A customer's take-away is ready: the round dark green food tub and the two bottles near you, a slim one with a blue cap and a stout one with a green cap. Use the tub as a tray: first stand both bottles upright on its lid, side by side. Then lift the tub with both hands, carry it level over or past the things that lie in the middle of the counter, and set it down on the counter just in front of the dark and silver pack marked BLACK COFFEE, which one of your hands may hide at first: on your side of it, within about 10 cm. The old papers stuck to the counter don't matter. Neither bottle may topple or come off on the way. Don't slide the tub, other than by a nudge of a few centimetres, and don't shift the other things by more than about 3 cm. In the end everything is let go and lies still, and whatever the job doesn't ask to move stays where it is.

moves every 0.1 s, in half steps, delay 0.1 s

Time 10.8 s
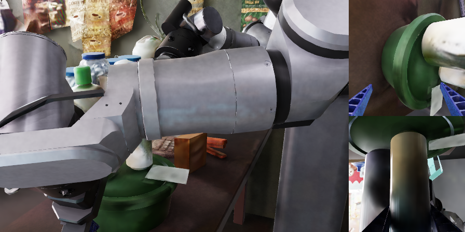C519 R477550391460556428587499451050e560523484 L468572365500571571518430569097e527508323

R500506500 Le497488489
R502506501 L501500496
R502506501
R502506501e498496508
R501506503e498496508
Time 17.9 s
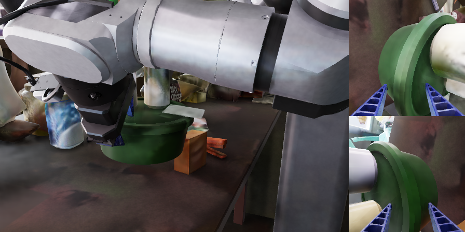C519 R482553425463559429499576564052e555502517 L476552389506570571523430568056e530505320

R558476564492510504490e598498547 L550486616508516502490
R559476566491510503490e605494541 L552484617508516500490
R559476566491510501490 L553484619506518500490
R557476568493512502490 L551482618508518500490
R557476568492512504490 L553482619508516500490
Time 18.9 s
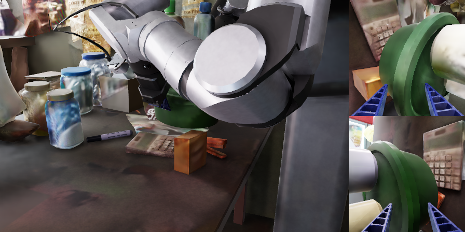C519 R511552473448559439512576564050e603485535 L497552439521570568538430561054e517519343

R557486568492512500490 L561480619508518496490
R555494567492512500490 L561490619508516496490
R555504567492512500490 L562498618507516498490
R555526567492512500490 L564520618508516496490
R550542568493512502490e539544462 L562538618508516496490
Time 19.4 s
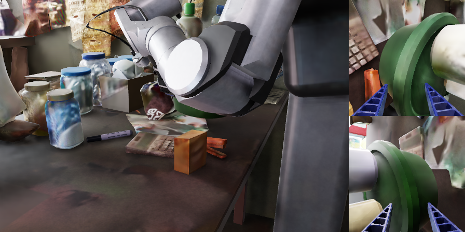C519 R525555496441559445519576562050e619478531 L507555464528571565545431556054e511523364

R545560558493510502490e523562461 L559554606508512496490
R537566551492508504490 L554560596508510496490
R525556535491506501490 L547550579506510495490e490492553
R516542524491506501490 L540534567506508495490e480484546
R504524508492502504490 L531518549505506497490
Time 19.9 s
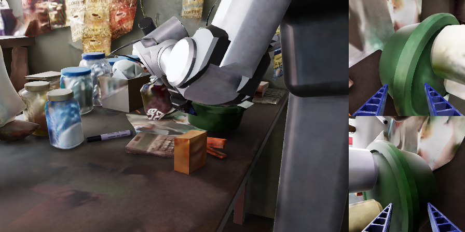C519 R537573514437560450525576560049e623489524 L516572484534570562550430552054e511524380

R499516496492500504490 L529512536506504495490
R493508489494500505490 L520504525506502495490
R491504487494498505490 L516502515e480488502
R493506487497498501490 L515506507501502498490e473486498
R497510489500498500490 L511512499497504501490
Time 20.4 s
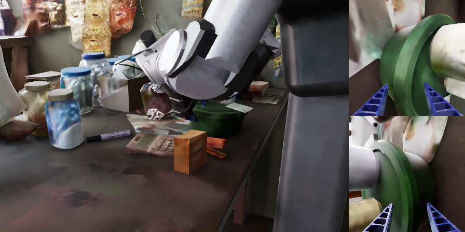C519 R539579518436559452527577559048e621494522 L517578488535570562550430551053e508522383

R497506489 L513510500
R496504486 L513508500
R496504486 L513508500
R496504486 L513506500
R496504486 L515506500
R496504486 L513506500
R496504486 L513506500
R496504486 L513506500
R496504486 L515506500
R496504486 L515506500
R496504486 L513506500
R496504486 L513506500
R496504486 L515506500
R497504489499498502521 L513508500500502500521
R497504489500500500521 L513508498498502499521
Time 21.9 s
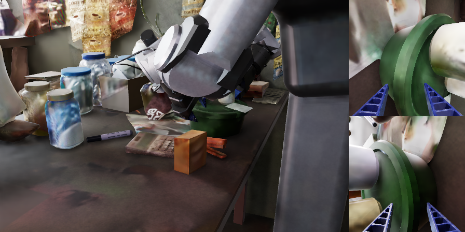C519 R539579518436560452526576559049e620494523 L517578488535570562550430551053e506520383

R508496496498500499518 L509500492498502499518
R521484513 L492488485e477490480
R537464528 L483472474e468486467
R550448536 L480460464
R553438539 L478444462
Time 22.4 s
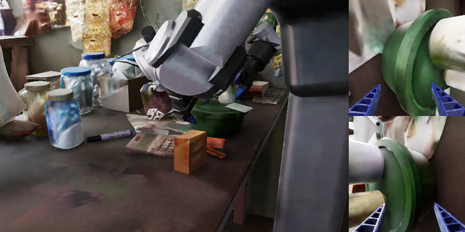C519 R543574521436559451526577558067e623490523 L517575485536571561551431551072e502519380

R550434536 L476436461
R537448528 L480438464
R528464519 L481442467
R514482509 L484458476
R506494502 L488470484
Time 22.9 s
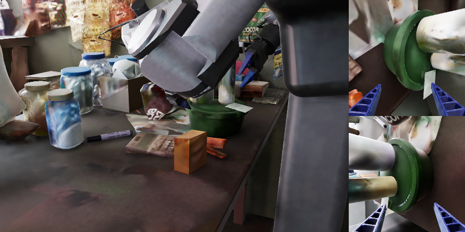C519 R552562528436559451526577559067e628480524 L512561476536571561551431551072e497516371

L494484492
L497494497
hold
hold
hold
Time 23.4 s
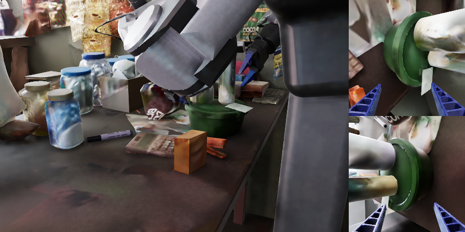C519 R553562528436559451526577559067e628480524 L511558475536571561551430551072e496515370

hold
hold
hold
hold
hold
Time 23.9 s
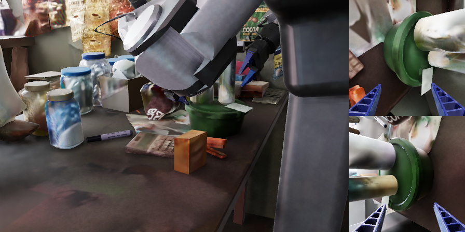C519 R553561528436559451526577559067e628480524 L511558474536571561551431551072e496515370

hold
hold
hold
hold
hold
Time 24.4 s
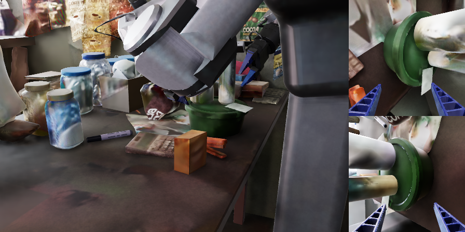C519 R553561528436559451526577559067e628479524 L511558474536571561551430551072e496515370

done
